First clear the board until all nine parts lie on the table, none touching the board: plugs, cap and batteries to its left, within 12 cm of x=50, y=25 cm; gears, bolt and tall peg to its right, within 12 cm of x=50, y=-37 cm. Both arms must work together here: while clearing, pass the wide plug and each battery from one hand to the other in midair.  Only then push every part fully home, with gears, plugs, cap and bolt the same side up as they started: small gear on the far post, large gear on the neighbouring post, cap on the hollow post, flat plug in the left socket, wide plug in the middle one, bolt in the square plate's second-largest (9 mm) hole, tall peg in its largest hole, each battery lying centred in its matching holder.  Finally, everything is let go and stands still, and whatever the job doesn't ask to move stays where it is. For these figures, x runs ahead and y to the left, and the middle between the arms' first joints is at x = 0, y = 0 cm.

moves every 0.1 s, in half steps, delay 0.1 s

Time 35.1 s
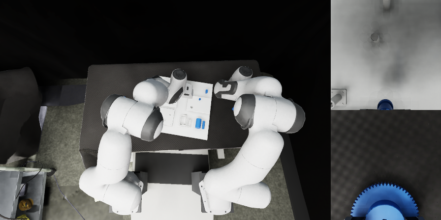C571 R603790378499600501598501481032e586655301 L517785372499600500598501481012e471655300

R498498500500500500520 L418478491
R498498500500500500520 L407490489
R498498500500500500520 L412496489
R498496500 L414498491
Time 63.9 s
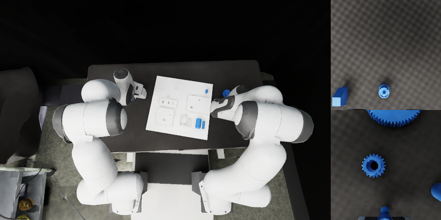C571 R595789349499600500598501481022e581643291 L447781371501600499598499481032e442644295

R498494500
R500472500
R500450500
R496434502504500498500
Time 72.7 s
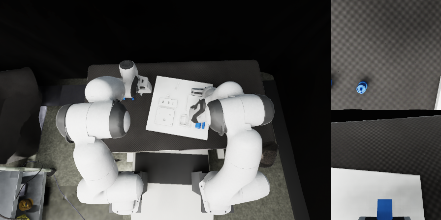C571 R565779381503583556600501493011e561653302 L457774373503599487600496497038e445643295

R420462493494456498490 L584466533469454484500
R410468495496450496490 L586474535467454484500
R404468496496448496490 L588478537467454484500
R402470496496446496490 L590482539467454482500
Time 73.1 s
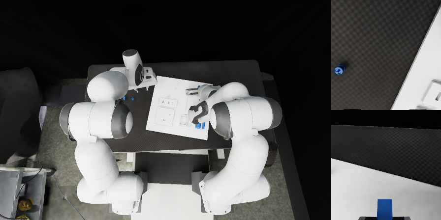C571 R552773380491583555599502514011e564648297 L468766376512596473598494520038e447644296

R404468498498446496490 L592482539467454482500
R406466503498446494490 L592480541467456482500
R405466509500448494490 L592478541467456482500
R405468513500448494490 L592478543467454480500
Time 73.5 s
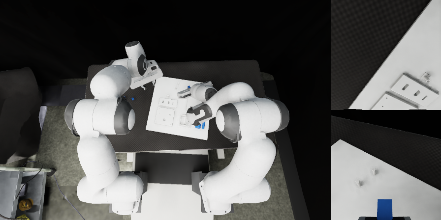C571 R536768378476583550592502540011e568645295 L479760379523590462590494542038e448648299

R403468516500448494490 L594476544467454480500
R403470518500450496490 L594476544467454480500
R405470520502452496490 L596474544467456480500
R419480523502464498490 L590476541473466482500
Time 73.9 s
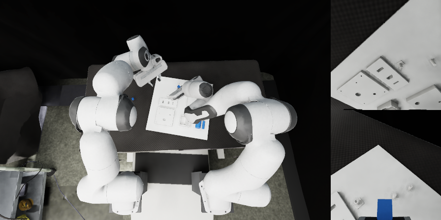C571 R521762377466584542579501562011e574644293 L490755382537581455578498562038e449652303

R432490524502476500490 L582480539481476485500
R457502524500486500490 L560490532489486487500
R475508523500490500490 L541498524495492490500
R487510523500494500490 L527504520497494490500
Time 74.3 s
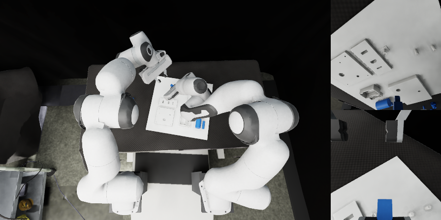C571 R512759377462584539571500570011e576645294 L498751385544576453571502571038e450655306

R493510522 L521506515497494490500
R495510522 L519506515497496490500
R495510522 L519506513499496490500
R495510518 L515508513499498490500
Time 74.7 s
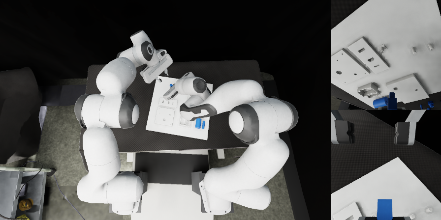C571 R511759378462584539571500571011e576645294 L500751386546576453570502572038e450656307

R495508514 L512506509500498492500
R496506508 L506504504
hold
L498496500
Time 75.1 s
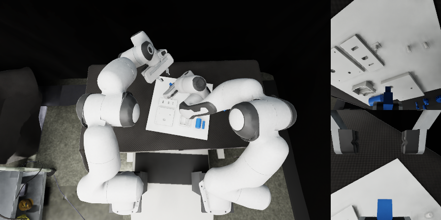C571 R511760380461584538570500572011e577647296 L502752388549574453569501573038e450658308

R500496496 L496496500
R502496496 L496498500
R502496496
R504496496
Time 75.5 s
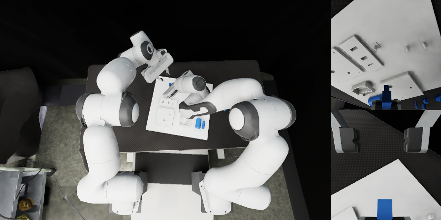C571 R510760380460583538569500572011e577648297 L501752388549573453569500573038e450659308

R504496496
R502496496
R502496496
R502496496
R502496496
R502498496
R502498496
R502500494
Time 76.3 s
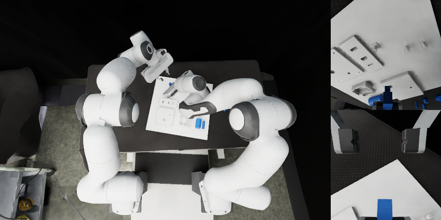C571 R511760380461584538570500572011e577647297 L501752388549573453569499572038e450659308

R500500496
hold
hold
hold
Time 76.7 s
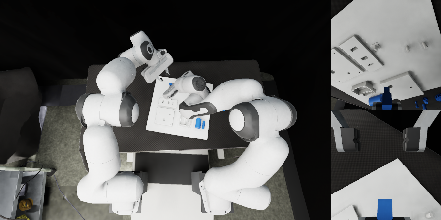C571 R511760380461584538570500572011e577647296 L501752388549573453569499572038e450658308

hold
hold
hold
hold
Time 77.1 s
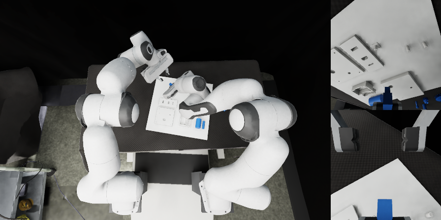C571 R511760380461584538570500572011e577647296 L501751388549574454569499572038e450658308

L513516491
L523528483
L527532480
L529532478
L525528481
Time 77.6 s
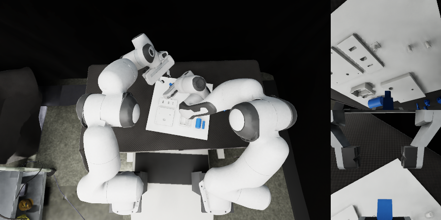C571 R511760380461584538570500572011e577647296 L503755386549574454569500572038e451658308

L521524485
L519520489
L516518493
L512512495
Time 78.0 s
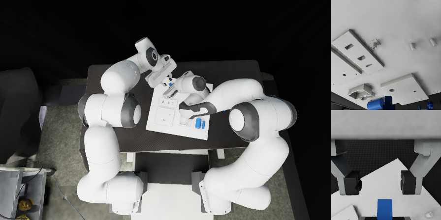C571 R511760380461584538570500572011e577647296 L506758383549574454569500572038e452658308

L512512497
L514514497
L514514495
L514512497
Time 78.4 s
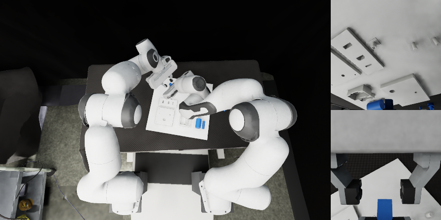C571 R511760380461584538570500572011e577647296 L507760382549574454569500572038e452658308

L510510499
L508506502
L506504504
L506504504
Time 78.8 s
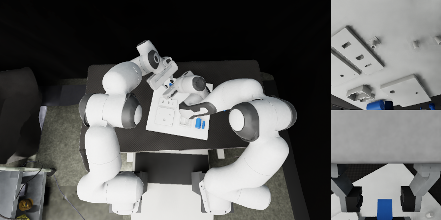C571 R511760379461584538570500572011e577647296 L508761381549574454569500572038e453658308

L506504504
L506504504
L506504504
L504504504
L504504504
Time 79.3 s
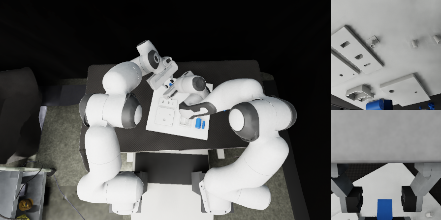C571 R511760379461584538570500572011e577647296 L508760381549574454569500572038e453658308

L502504504
L502502504
L502502504
L502500506
L502498504
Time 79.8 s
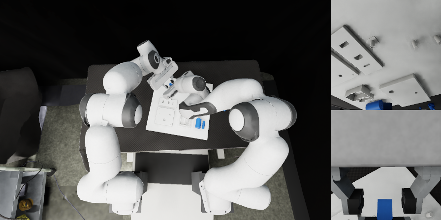C571 R511760380461584538570500572011e577647296 L509761381549574454569500572038e453658308

hold
hold
hold
hold
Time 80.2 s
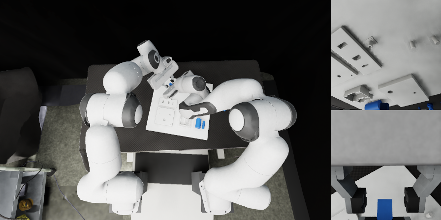C571 R511760380461584538570500572011e577647296 L509761382549574454569499572038e453659308

L498500498498502502462
L498500498498502502462
L498500498498502502477
L498500498498502502490
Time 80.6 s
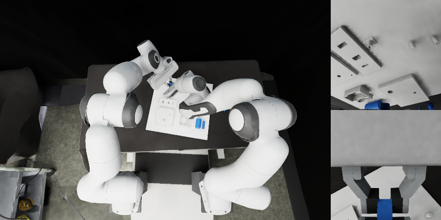C571 R511760380461584538570500572011e577647296 L509761382549574454569499572012e453659308

L498500498498502502490
L498500498498500502490
hold
hold
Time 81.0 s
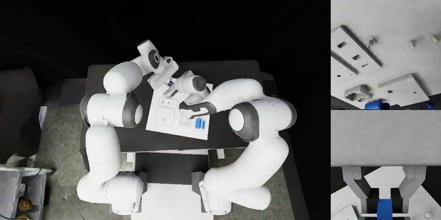C571 R511760380461584538570500572011e577647296 L509761382549573453569499572012e453659309

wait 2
R498500500500500500520
R500500500500500500520
R500500500500500500520
hold
R504500500
